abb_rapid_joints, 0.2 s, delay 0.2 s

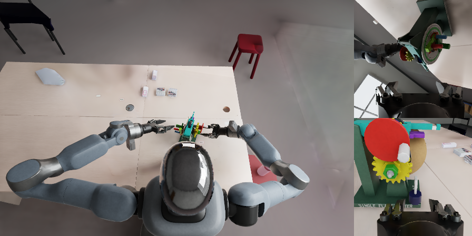R joints -24 35 -27 79 40 1 -48, 515 -142 53, 27 82 -51, 95 -30 2, 49. L joints -56 -10 99 -127 70 -15 -5, 429 68 290, 46 -78 -42, 64 62 -46, 80. Camera -116 27 1247, 52 0 -85, 2 -100 1
T_ROB_R: MoveAbsJ [-23.8,35.3,-26.6,79.0,39.5,1.4,-47.7], vmax, fine, tool0;
T_ROB_R: g_MoveTo 49.4;
T_ROB_L: MoveAbsJ [-55.6,-10.4,98.8,-127.4,70.1,-14.8,-5.3], vmax, fine, tool0;
T_ROB_L: g_MoveTo 79.6;

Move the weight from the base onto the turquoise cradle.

T_ROB_R: MoveAbsJ [-21.8,39.6,-27.9,74.3,38.1,2.4,-51.2], vmax, fine, tool0;
T_ROB_R: g_MoveTo 48.2;
T_ROB_L: g_MoveTo 79.7;
